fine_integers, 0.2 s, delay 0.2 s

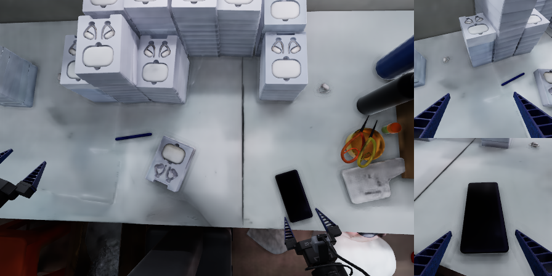R 174 -478 29, 81 26 -53, 30 -95 0, 103. L 344 305 267, 79 -25 -57, -30 -95 -1, 103. Camera 328 -237 868, 12 9 -99, 2 -100 -9
17401,-47780,2903,-25949,-4015,-14343,10340,34369,30458,26745,26323,-4157,13862,10340

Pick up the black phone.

17454,-47900,1054,-25969,-4022,-14327,9962,34369,30458,26745,26323,-4157,13862,10340
